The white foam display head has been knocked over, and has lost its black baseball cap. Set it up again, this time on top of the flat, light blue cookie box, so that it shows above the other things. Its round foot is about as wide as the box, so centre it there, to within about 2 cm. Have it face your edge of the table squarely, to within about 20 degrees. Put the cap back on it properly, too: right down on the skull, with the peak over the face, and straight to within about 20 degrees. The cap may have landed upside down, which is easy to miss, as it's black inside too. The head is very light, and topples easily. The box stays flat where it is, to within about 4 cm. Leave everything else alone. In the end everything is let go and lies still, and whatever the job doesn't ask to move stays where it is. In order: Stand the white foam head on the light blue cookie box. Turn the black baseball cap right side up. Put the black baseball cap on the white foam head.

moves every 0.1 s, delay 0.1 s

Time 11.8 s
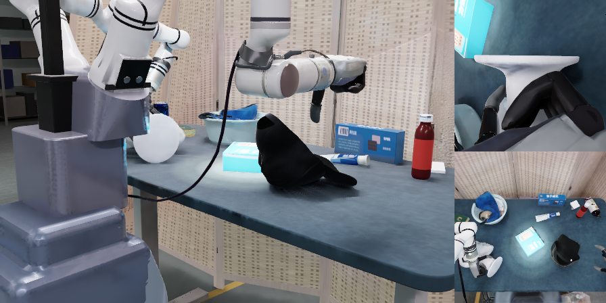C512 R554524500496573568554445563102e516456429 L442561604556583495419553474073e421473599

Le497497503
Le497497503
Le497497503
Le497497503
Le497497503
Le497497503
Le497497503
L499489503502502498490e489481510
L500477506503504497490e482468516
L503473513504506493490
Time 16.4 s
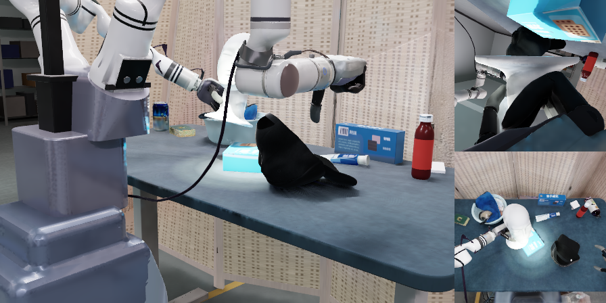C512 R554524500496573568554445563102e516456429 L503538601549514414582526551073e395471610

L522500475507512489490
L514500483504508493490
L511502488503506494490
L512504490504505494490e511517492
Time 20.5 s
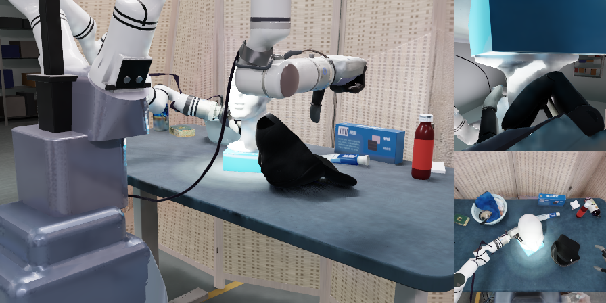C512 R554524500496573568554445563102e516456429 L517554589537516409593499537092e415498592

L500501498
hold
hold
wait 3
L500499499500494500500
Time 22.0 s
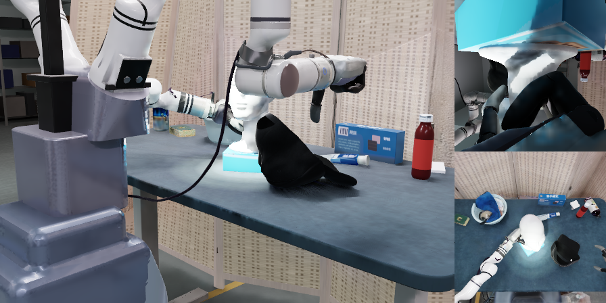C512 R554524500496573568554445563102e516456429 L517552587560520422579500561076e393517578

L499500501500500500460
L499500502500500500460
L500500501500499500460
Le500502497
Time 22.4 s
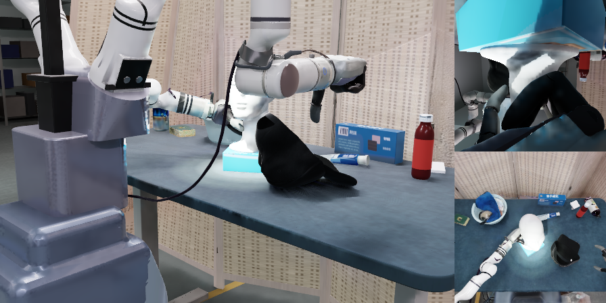C512 R554524500496573568554445563102e516456429 L517552588560520423579500561074e393517578

hold
L499502501503501501490
hold
hold
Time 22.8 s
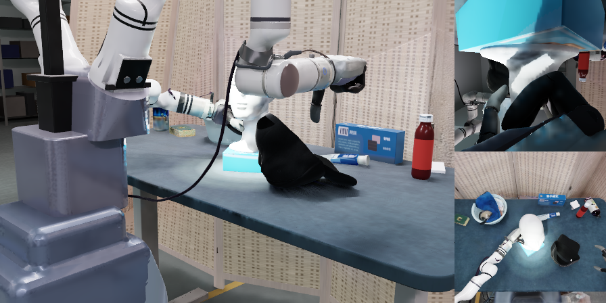C512 R554524500496573568554445563102e516456429 L517552588560520423579500562074e393518578

hold
hold
hold
hold
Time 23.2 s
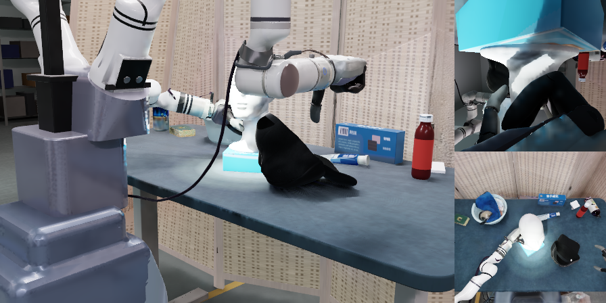C512 R554524500496573568554445563102e516456429 L517552588560520423579500562074e393518578

L500497500500502500490
L500494500500503499490
L499495501501508499490
L499497501501513499490
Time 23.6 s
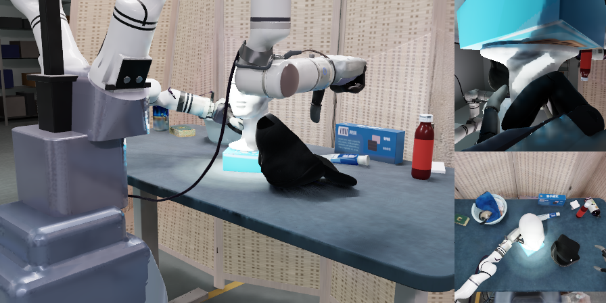C512 R554524500496573568554445563102e516456429 L517551588559520422580500560074e393516581

L498499506505515499490
L499498503507517498490
L499501498505515499490
L499503497505511499490
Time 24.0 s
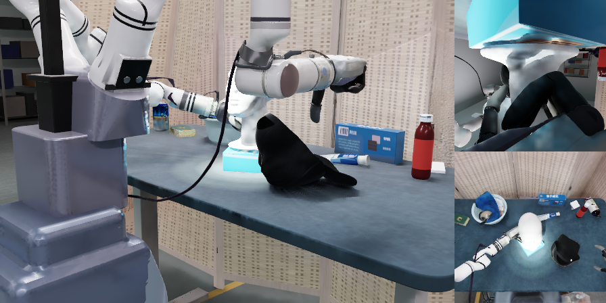C512 R554524500496573568554445563102e516456429 L516551589543518411590500543074e406495598

L500504497503506499490
L500504496501503499490
L500502497500501500531
L499501498500501500531
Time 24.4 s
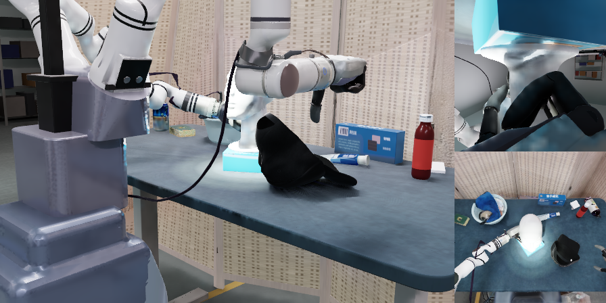C512 R554524500496573568554445563102e516456429 L516552589536520409593498537074e412494596

L499501499500501500523
L500501500501500500506
hold
hold
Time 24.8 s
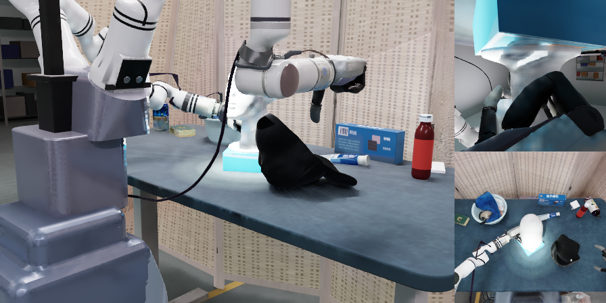C512 R554524500496573568554445563102e516456429 L516552588536521409593498536092e412494596

L499500503
hold
hold
hold
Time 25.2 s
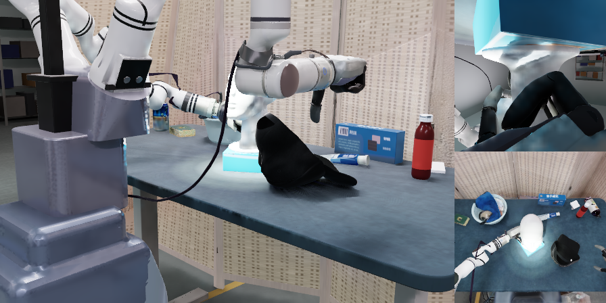C512 R554524500496573568554445563102e517455429 L516552588536520409593498536092e412494596

hold
R497503514496493500485 L493495512
R494507529492486500485 L486490524
R496504523494489499495 L489493520
R496506521494489499490 L489494516
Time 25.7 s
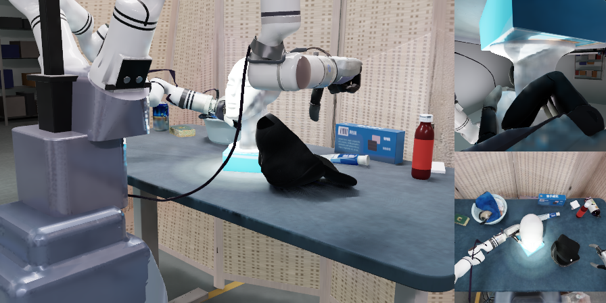C512 R553526507489577563547449572088e519453433 L513550594537520409593498537092e410492598

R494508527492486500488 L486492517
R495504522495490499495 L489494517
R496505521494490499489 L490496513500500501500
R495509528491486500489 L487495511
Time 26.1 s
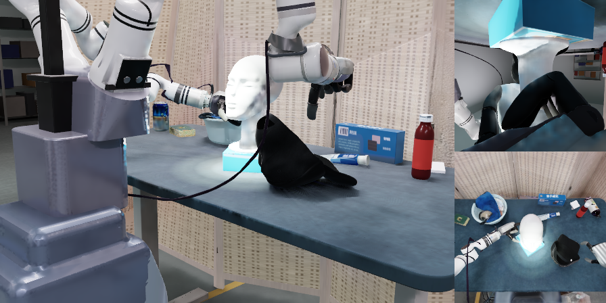C512 R551528515480582554535455582073e523450439 L509547600537520409593498537092e408490600

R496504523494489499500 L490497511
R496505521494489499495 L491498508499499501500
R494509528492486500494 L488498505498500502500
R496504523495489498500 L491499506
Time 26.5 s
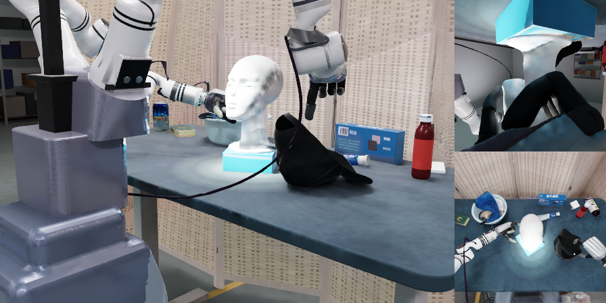C512 R549531525471586541521463591060e526448447 L505545604537518409593500537092e406488602

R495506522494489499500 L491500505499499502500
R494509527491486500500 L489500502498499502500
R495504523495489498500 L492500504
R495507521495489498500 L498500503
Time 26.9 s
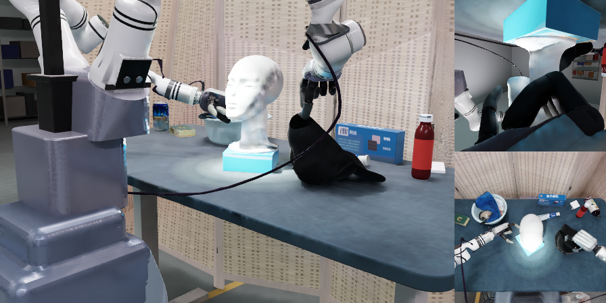C512 R547533536466590529505471596058e529447458 L501545606537518409592503539092e403486604

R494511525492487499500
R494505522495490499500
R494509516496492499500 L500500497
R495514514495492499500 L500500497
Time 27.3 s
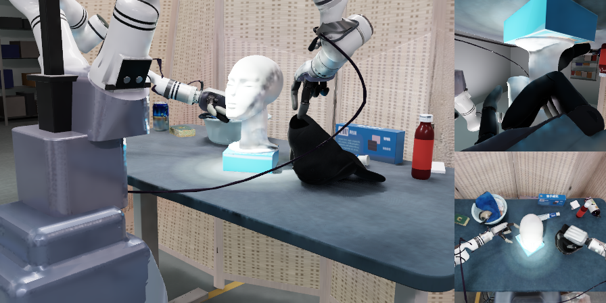C512 R544535544463592517491479597058e530449467 L501545607538518409592503539092e402486604

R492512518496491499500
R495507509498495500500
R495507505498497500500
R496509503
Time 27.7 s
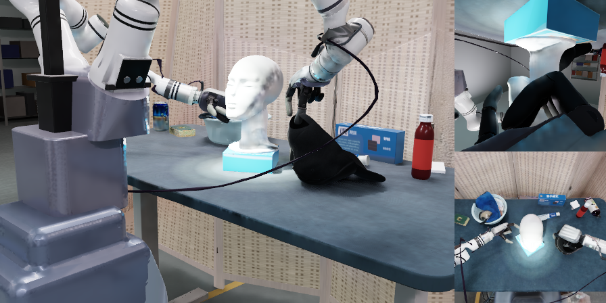C512 R542539549463592509483483597058e531452474 L501545606538518409592503539092e402486604

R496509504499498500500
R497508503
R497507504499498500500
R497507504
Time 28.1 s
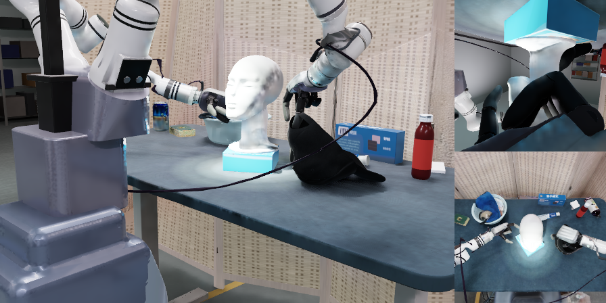C512 R541543550462592507481484597058e531454476 L501545606538518409592503539092e402486604

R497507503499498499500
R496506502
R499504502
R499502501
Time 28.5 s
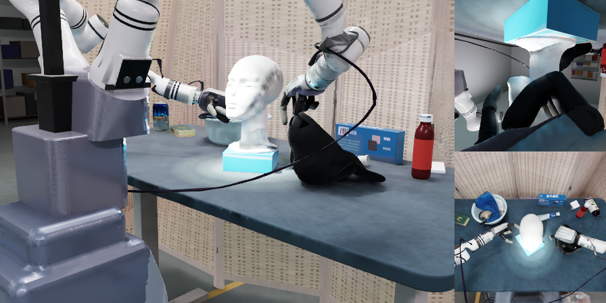C512 R540545551463593506479485597058e531456477 L501545606538518409592503539092e402486604

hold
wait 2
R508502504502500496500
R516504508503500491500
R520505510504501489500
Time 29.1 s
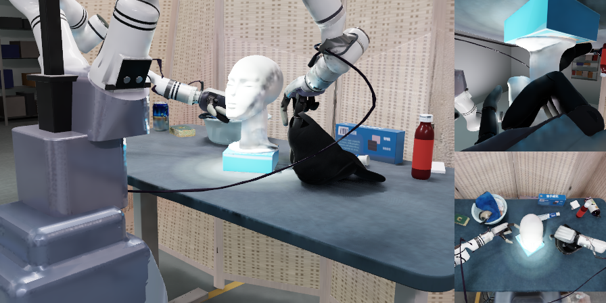C512 R542546553467594507477485596058e531457477 L501545606538518409592503539092e402486604

R519505510504501489500
R511503506502501495500
R510502505502501496500
R513503506503500493500
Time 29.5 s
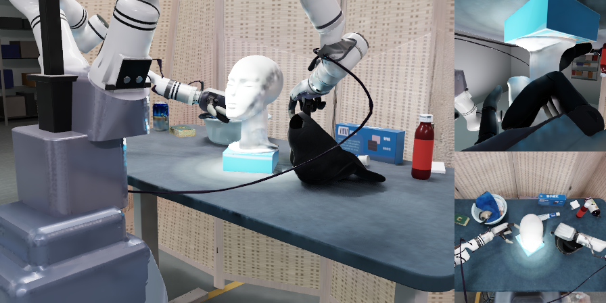C512 R547547556478597511476484596058e531459478 L501545606538518409592503539092e402486604

R512503506503501493500
R507502503502501496500
R505502502501501498500
R506502503501500497500
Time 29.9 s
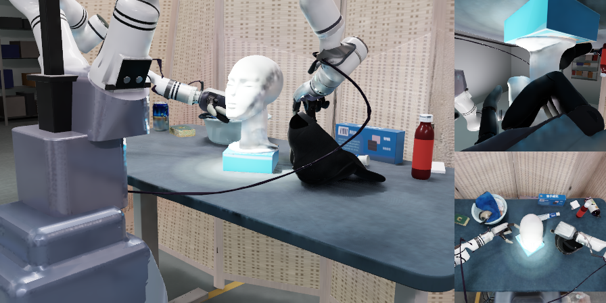C512 R552548558487598515475483595058e531462477 L501545606538518409592503539092e402486604

R508501503502501497500
R507502503502501497500
R507502503501501496500
R506502503501500496500
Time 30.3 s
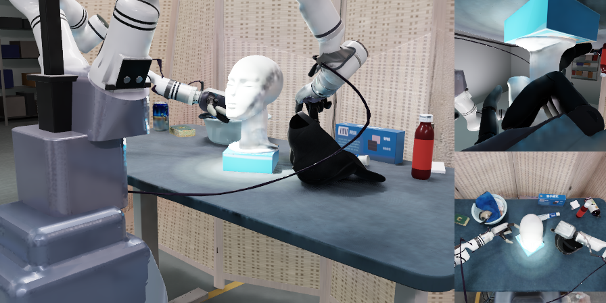C512 R554549559492598517474482595058e531463477 L501545606538518409592503539092e402486604

R503501502
hold
hold
hold
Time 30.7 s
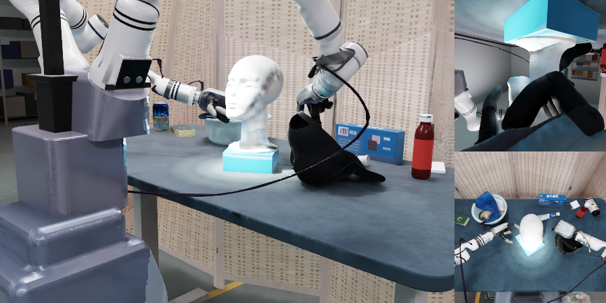C512 R556549560495598517474482595058e531464478 L501545606538518409592503539092e402486604

R501503499502502501500
R502507499504503501500
R501506499503502501500
R500505501
R500505502
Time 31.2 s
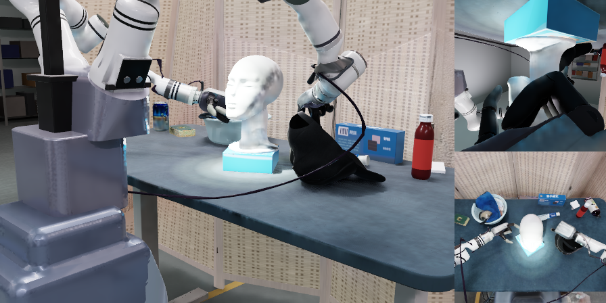C512 R556551560494598521476479595058e531468476 L501545606538518409592503539092e402486604

R500507501
R500507501
R500506501
R499504500500500501460
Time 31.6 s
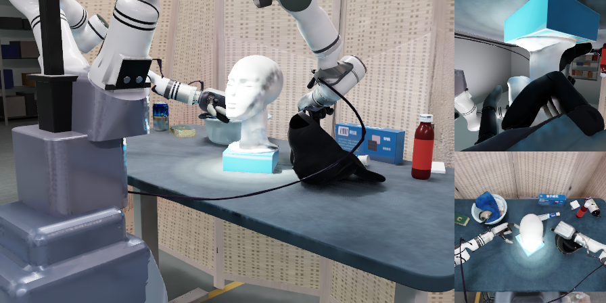C512 R556553561494598521476478595058e530470477 L501545606538518409592503539092e402486604

R499501499500500500460
R500501499500500500475
R500501499500501500489
hold
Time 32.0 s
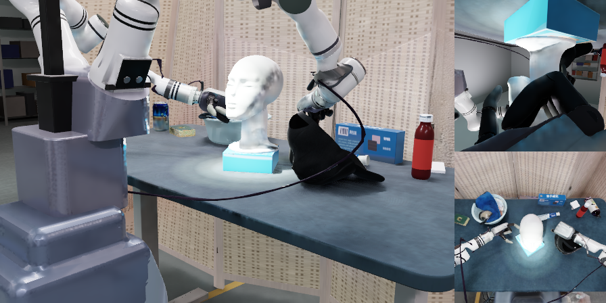C512 R556554561494597521476478595003e530471477 L501545606538518409592503539092e402486604

hold
hold
hold
hold
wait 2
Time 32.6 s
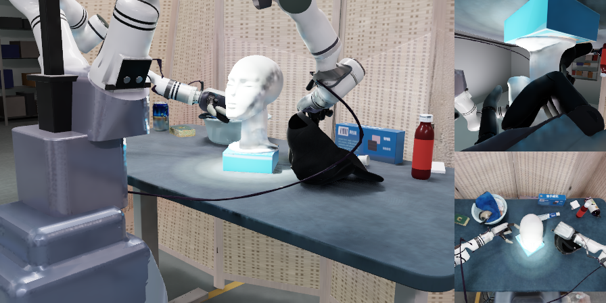C512 R556554561494597521477478595001e530471477 L501545606538518409592503539093e402486604

R502485498500500499500 L493495500494499505496
R503470497500499497500 L485490500489497510500
R505474500 L488494503494498508500
R507477498502500495500 L489494502493497508500
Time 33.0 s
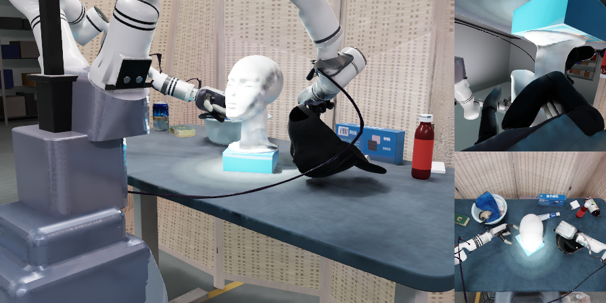C512 R557548559496598521476479595001e531464475 L497543606538512408591514540093e399479607

R507477492502500492500 L485491498489497511500
R514474487503500488500 L483489498488497512492
R517478485503500486500 L483490497489497512492
R516483483504501485500 L484491491488497513492
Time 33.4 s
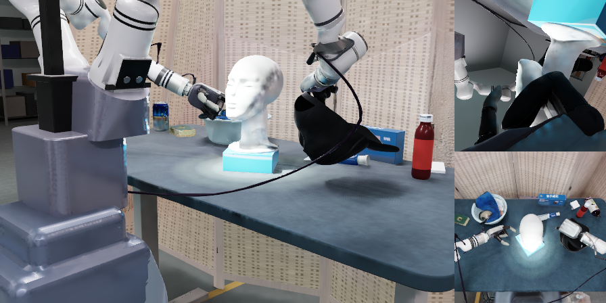C512 R560540557508597524472479594001e531457470 L493539605541503409586531540091e398469610

R515484483504500483500 L485491491488497513500
R513486484504500484500 L486491489489497512493
R512485486505500483500 L486491486489497512495
R510486486505500483500 L487490484488497513493
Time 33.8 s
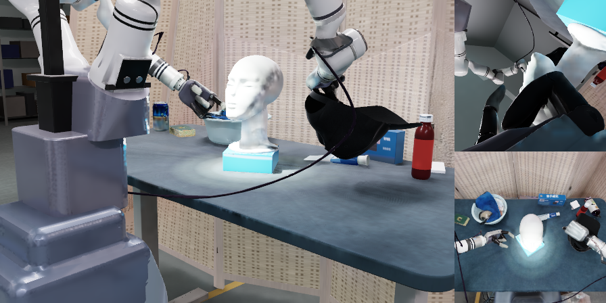C512 R567533549535589529466483592001e531455461 L486534599547492412575556535079e399456609

R509486486504500484500 L487489484488498513500
R507486488504500483500 L488488481488498512494
R505486489505500483500 L488488480488498512500e504479493
R503487489505500484500 L489487478488498512493e504480493
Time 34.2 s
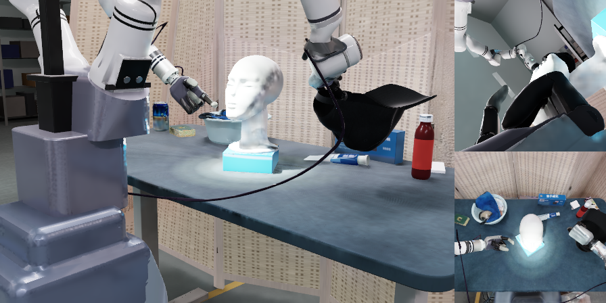C512 R571527544557575534461488591001e529456454 L481530592554484418561575526070e403445606

R502487489504500483500 L488487478488498511495
R500487490504500483500 L490486475487498511494
R499488491505499484500 L491486475488498512500
R497488491505499484500 L492484474488498512500
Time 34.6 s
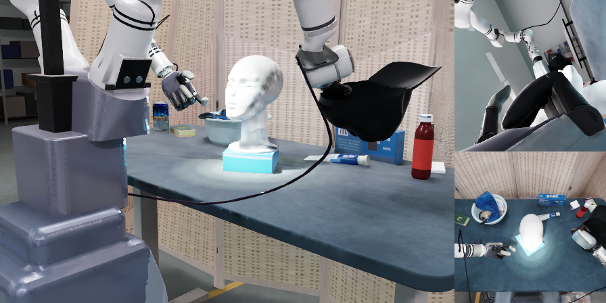C512 R572522539574555538459493591001e528459448 L477524583561478424546588513060e405438603

R497488491504499482500 L492484474487498512500
R495489492505499483500 L493483472487498512500
R493489492505499483500 L494482471487498512500
R491489492504500483500 L496481470487498511500
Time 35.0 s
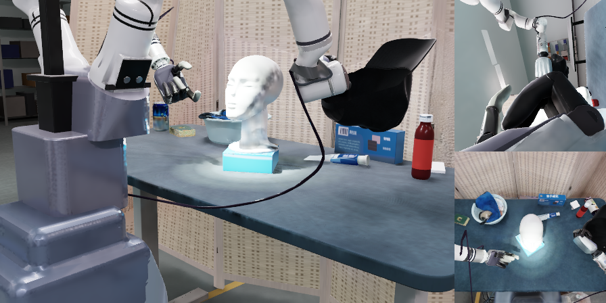C512 R571517536584535541457498590001e526464445 L475518573568476431532595498059e408432598

R491490493504500483500 L497481470487498511500
R489491494505499483500 L498481470487498512500
R487491493505499482500 L499480470488497512500
R491495496503499490500 L499488481493499506500
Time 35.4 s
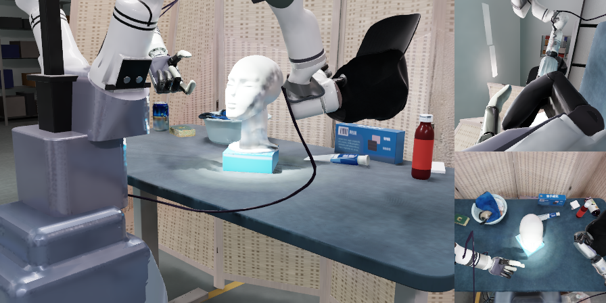C512 R567513532590506543457506590001e524472442 L474510560577476441513597478059e412426593

R491496497503499491500 L501487481493499506500e500495496
R488492496503499485500 L504484476489497510500
R490496497503499490500 L501485478492500506500
R489496497503499490500 L502487480492499506500
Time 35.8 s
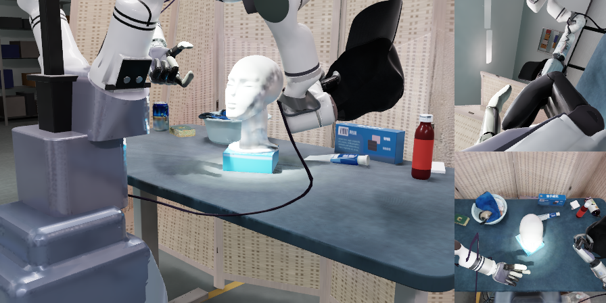C512 R563511530589489544457510590000e522477441 L475504551581478446504594466059e413423590

R485494496504500485500 L505484475489497510500
R488497497503499490500 L504486479492499507500
R488498498503499490500 L505486478492499506500
R484496497503500486500 L508485474490497509500
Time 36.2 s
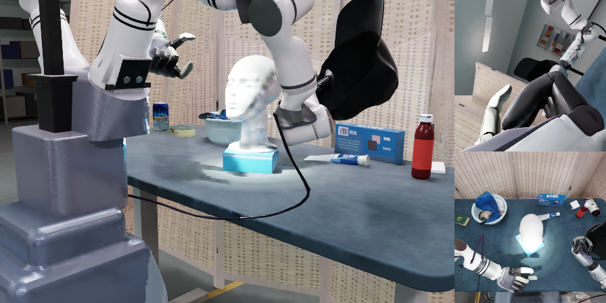C512 R559510529586475544458513590000e520481441 L476499544584480450496590456059e414421587

R485499498503499490500 L506486476491499507500
R486499498503499490500 L507487477492499507500
R482498498503500486500 L511486474490498509500
R483499499503499489500 L509486476491499506500
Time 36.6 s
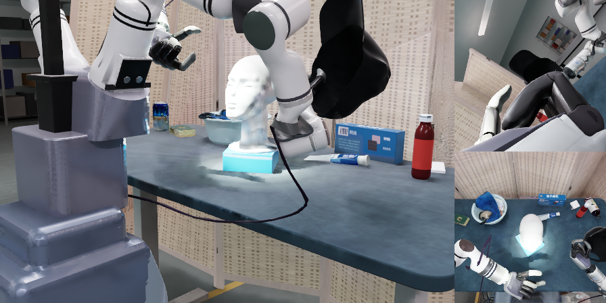C512 R554509528580458542461517591000e519487442 L479494535589485457488583445059e417420584

R483500498503499490500 L510487477492499507500
R480500498503499487500 L513486473490498509500
R482501499503499489500 L511486474491499506500e505503498
R479503500503499487500 L504494488496499503500e500502502
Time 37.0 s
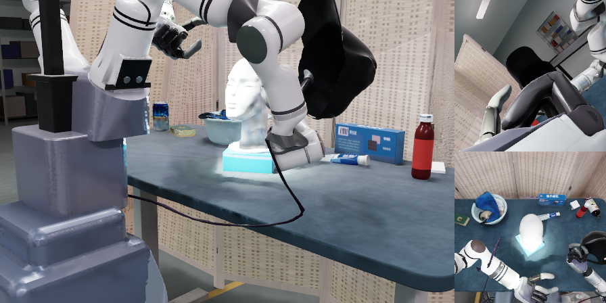C512 R545509527570441541464521591000e516493444 L485487523592490461479571433059e421420580

R472504501504499484500
R468506503504498484500
R473505503504499487500
R478505502503499489500
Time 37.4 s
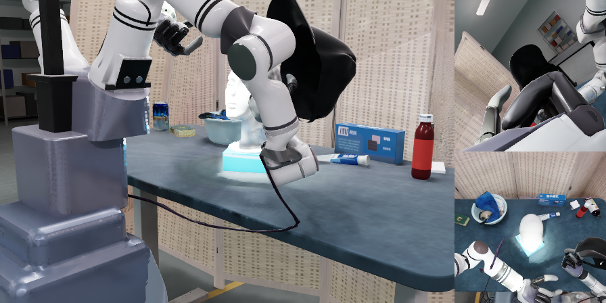C512 R535511527555426538469524592000e513499447 L485486521592490462479569431059e421421581

R487502501502499495500
R490501501501499496500
R488501501502499494500
R488503502502499494500
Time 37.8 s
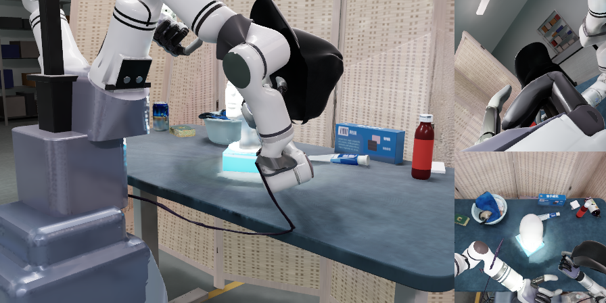C512 R530512527548420537471525592000e511502449 L485486522592490462479569431059e421421581

R490502502501499496500
R491501501501499497500
R492501501501499496500
R491502501501500496500
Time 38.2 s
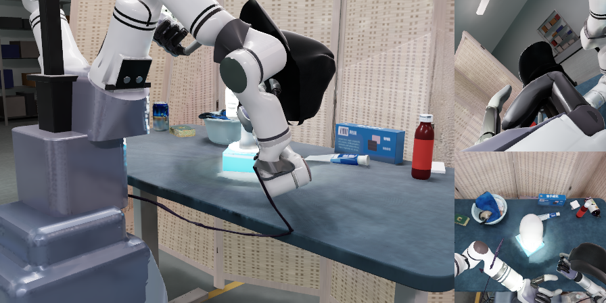C512 R525514527542416536473526593000e510504451 L485486522592490462479569431059e421421581

R491501502501500497500
R494501501
R498501500
hold
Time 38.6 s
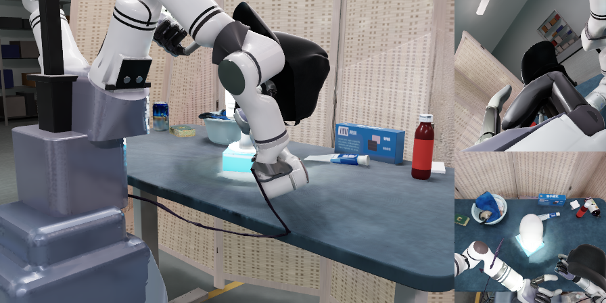C512 R523514527539415535474526593001e509505452 L485486522592490462479569431059e421421581

hold
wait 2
L512500500494500498500
L523499499488500496500
L527499497486499497500
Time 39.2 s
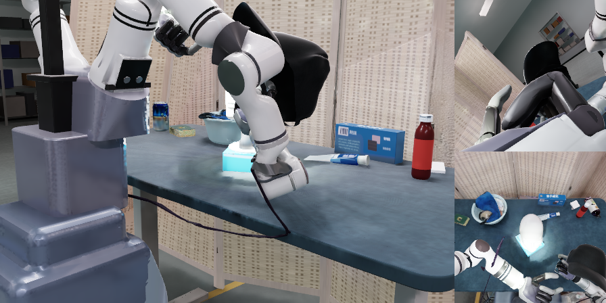C512 R523514527539415535474526593000e509505452 L487486522592488462480568429059e422423582

L525498496487500497500
L525496495489500497500
L523496494492500498500
L514496495495500499500
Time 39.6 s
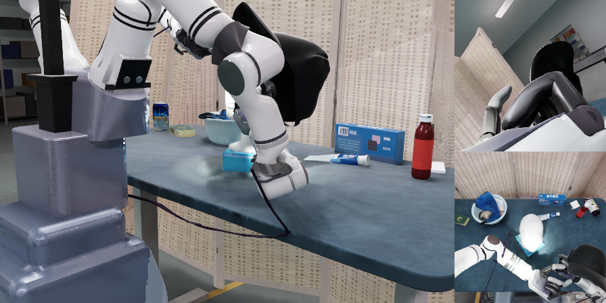C512 R523514527539415535473526593001e509505452 L499486521592477467484555418059e431437585

L511496495497500499500
L511496494
L511495494498501499500
L507496495e503508500
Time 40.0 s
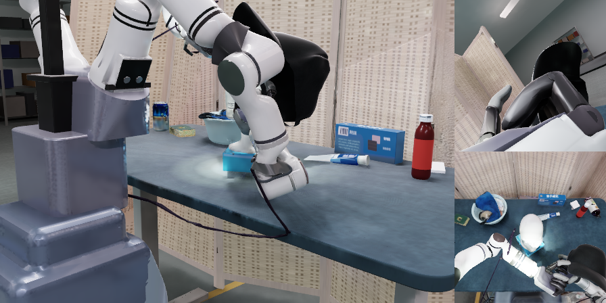C512 R523514527539415535473526593001e509505452 L505484520592475468485552416059e433441584

L506497496
L506498497
L506498496
L506497495
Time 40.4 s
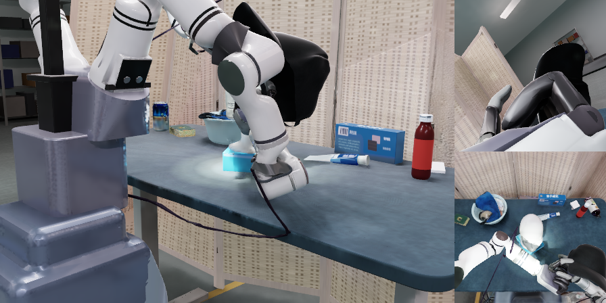C512 R523514527539415535473526593001e509505452 L508484519591474468485552416059e435443583

L507497495
L504497496
L502498497499500500460
L501498498499500500460
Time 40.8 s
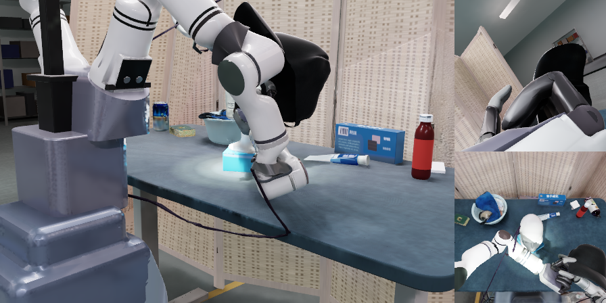C512 R523514527539415535473526593001e509505452 L510483518591475468485552416046e436444582

L500498498499500500473
L500498499499500499488
L501498499
hold
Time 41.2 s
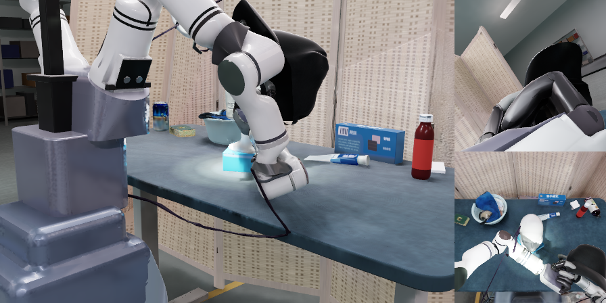C512 R523514527538415535473526593001e509505452 L510483518591474468485551415000e436444582

hold
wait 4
R500500500500500499540
R500500500500500499540
R499500501500500500540
